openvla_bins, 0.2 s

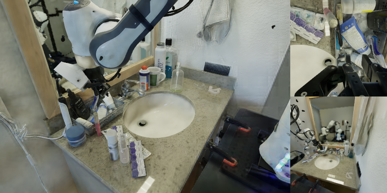R -186 -7 676, -4 66 75, -78 -49 39, 26. Camera 507, -1 -86 -52

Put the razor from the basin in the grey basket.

done
